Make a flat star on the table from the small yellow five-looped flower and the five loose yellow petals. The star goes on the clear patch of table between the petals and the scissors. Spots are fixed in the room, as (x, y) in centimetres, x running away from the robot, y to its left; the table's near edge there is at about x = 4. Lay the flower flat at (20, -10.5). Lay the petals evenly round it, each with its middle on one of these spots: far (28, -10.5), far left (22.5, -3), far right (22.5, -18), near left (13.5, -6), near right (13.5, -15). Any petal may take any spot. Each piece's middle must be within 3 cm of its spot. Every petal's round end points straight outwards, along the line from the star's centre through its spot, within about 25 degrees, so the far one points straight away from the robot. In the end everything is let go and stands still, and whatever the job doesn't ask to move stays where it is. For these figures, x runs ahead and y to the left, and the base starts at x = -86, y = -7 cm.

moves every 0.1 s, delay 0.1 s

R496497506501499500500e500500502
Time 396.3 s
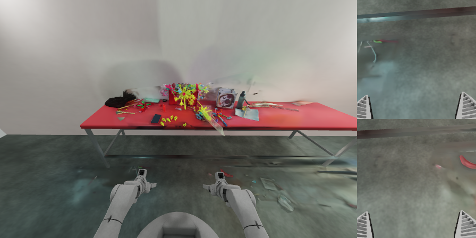C534 R569714348500587550600502496119e555610231 L450714350500587550600501499119e440610233 E500533

R486486522504496501500e502501507
R471470546509492502500e504502514
R456451569514488503500e506502522
R440432582518483503500e508502529
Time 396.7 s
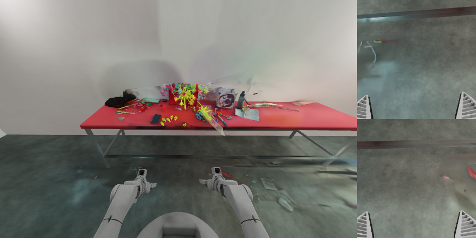C534 R561707359494583556600504504119e556610234 L450714350500587550600501499119e440610233 E500533

R427415588521479503500e511501535
R417400586524476503500e513499541
R407387576525473502500e515496545
R399382559526470499500e517493550
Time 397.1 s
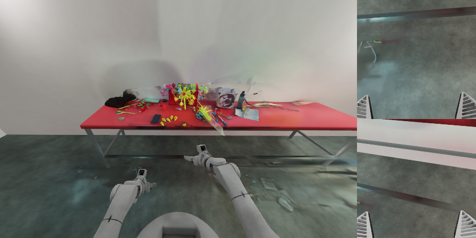C534 R528673391470563572593503537119e561610248 L450714350500587550600501499119e440610233 E500533

R396380540527467497500e520489553
R398387516526465494500e523484556
R405402494524463491500e525478557
R417421476523463488500e526473557
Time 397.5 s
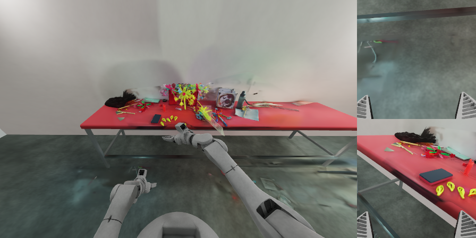C534 R484630401437542565563479575119e569605267 L450714350500587550600501499119e440610233 E500533

R437445464521464484500e529467554
R458469456519465480500e531462552
R483489456517467477500e532456548
R509507461514470474500e533452543
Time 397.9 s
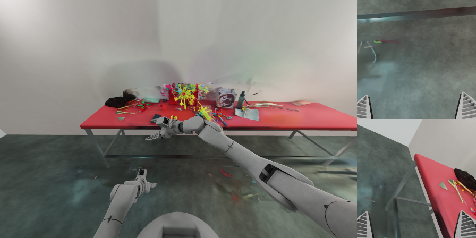C534 R458616382420547536508449586119e581592287 L450714350500587550600501499119e440610233 E500533

R534519471512473472500e533449537
R557524481510476471500e534446530
R577525491508481471500e534445523
R591520500506485471500e533446516
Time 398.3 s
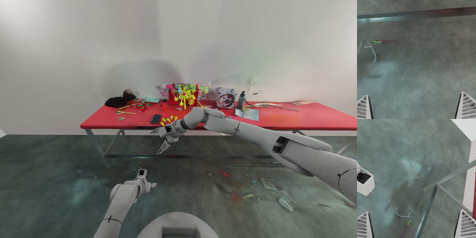C534 R474628366435575513454448572119e595573300 L450714350500587550600501499119e440610233 E500533

R600513503504488472500e531448510
R603505506503490474500e530450504
R603498507501493476500e527454499
R598491507500495479500e525459495
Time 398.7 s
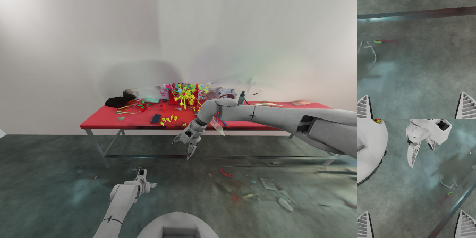C534 R515637362468595504426472561119e607554302 L450714350500587550600501499119e440610233 E500533

R590487504500497482500e523464492
R579484501499499485500e520469490
R567484499499499487500e516475491
R552485498499499490500e512481492
